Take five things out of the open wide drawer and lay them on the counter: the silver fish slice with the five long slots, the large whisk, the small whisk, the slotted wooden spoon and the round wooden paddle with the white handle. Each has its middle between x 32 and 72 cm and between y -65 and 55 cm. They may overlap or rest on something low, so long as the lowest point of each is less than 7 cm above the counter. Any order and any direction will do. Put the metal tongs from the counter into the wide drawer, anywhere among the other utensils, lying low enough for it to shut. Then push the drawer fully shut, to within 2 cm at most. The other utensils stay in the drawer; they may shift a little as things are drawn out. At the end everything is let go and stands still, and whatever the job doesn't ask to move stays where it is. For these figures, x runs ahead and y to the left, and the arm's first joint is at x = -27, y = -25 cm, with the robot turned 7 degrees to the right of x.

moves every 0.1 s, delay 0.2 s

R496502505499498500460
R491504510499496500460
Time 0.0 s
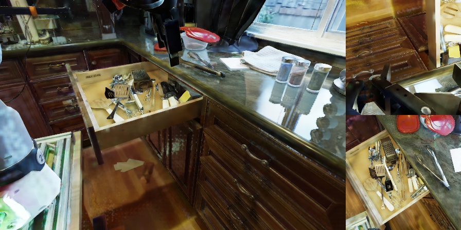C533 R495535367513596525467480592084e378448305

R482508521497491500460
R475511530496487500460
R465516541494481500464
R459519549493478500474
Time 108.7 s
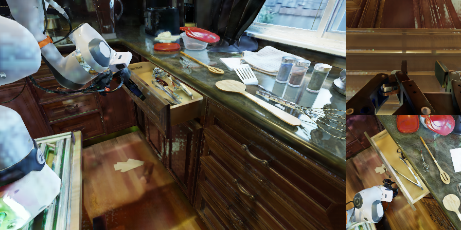C533 R467599440550582527450503586040e384467376

R560495548511499489500
R554494546510499491500
R547494543509499494500
R541493541508499497500
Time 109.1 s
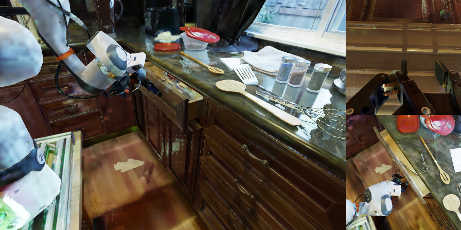C533 R484600449559575530449505586040e385479386

R535492538507499499500
R530491535507499500500
R524490531506498500500
R520489528505497500500
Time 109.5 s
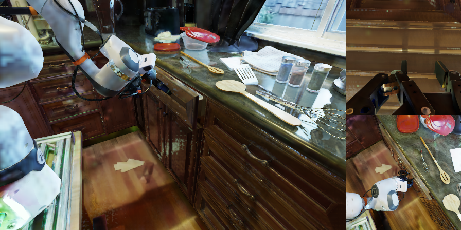C533 R494601455561572531451504587040e390485391

R515489525505497500500
R511488522504497500500
R508488521504497500500
R507488519504497500500
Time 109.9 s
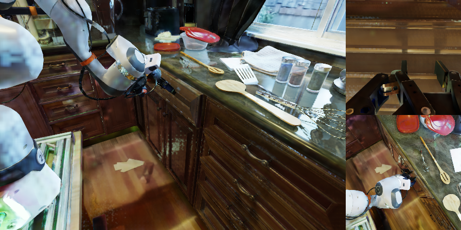C533 R497601457561572532451503587040e393486393

R506488519504497500500
R507488519504497500500
R507487517504497500500
R506487515504498499500
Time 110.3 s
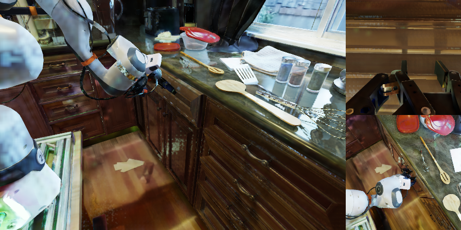C533 R498602459561572533450503587040e395486393

R504488512503498499500
R501489509503498499500
R501491505
R501491505
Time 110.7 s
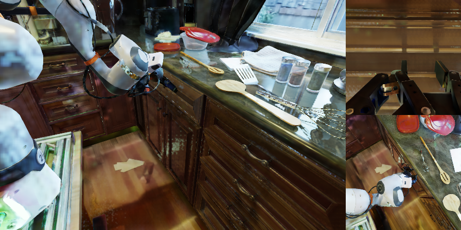C533 R499601461561572534450502586040e396486394

R501491505
R495488501502499500540
R490485498502499500540
R479479491502499499540
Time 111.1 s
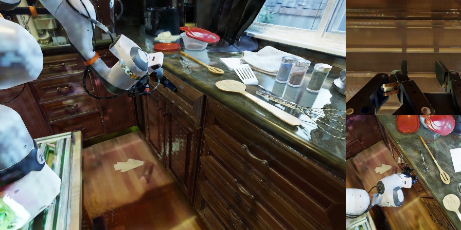C533 R498601461561572535449501586043e395486393

R470474481501500499532
R462469472501501500523
R455472464500502501514
R455480461499503502500
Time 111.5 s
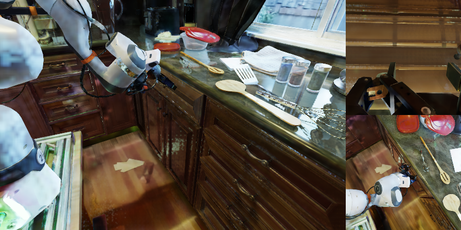C533 R494595462561569538447501585080e391484391

R460487461499503503500
R472494465498504503500
R482498469498504502500
R490500474498504502500
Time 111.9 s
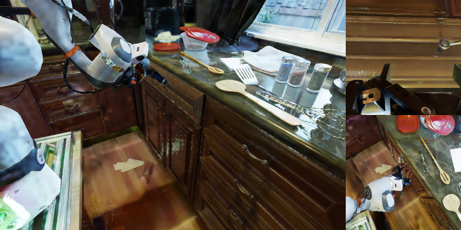C533 R483588458561569539446500584084e382479385

R493501477498504502500
R494502480498504502500
R494502481498503502500
R493503481498503502500
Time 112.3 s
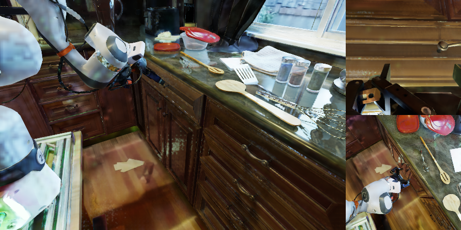C533 R482588456561569539446500584084e380477383

R493503481498503502500
R493503483498503502500
R494502489498502501500
R497500494
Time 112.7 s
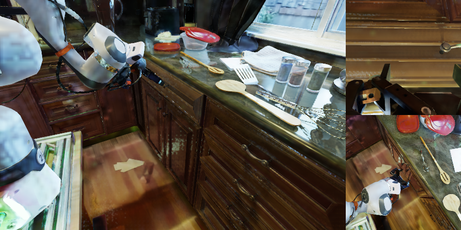C533 R481588453561570537448500585084e380476382

hold
R502499501
R503500502
R502500502
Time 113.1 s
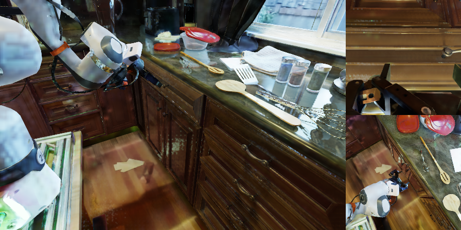C533 R480588451561571536449501586084e379474380

R502501502
R502501502
R502501502
R502501502
R502501502
R502501502
R502501502
R502501502
R501501502
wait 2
R500502500
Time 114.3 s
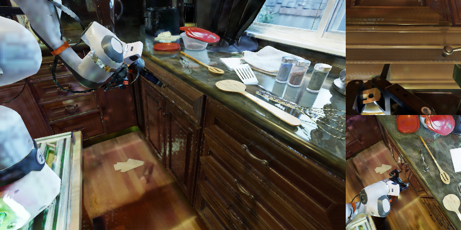C533 R481588451561571536449500586084e379474380

R500502500
hold
hold
hold
hold
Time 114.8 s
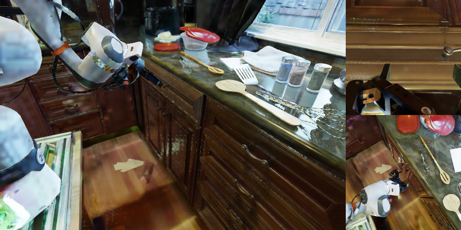C533 R481588451561571536448501586084e379475381

hold
hold
hold
hold
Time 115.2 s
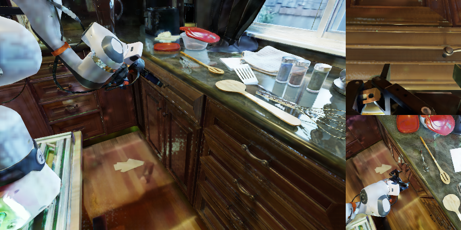C533 R481588451561571536448501586084e379475381

hold
hold
hold
hold
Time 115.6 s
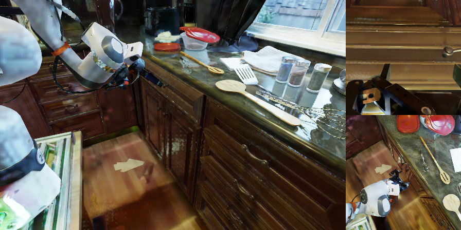C533 R481588451561571536448501586084e379475381

hold
hold
hold
hold
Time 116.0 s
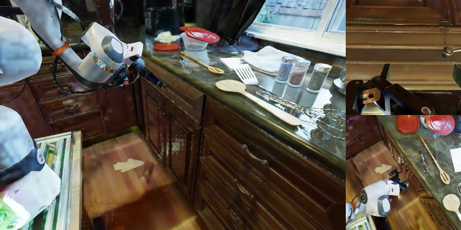C533 R481588451561571536448501586084e379475381

done
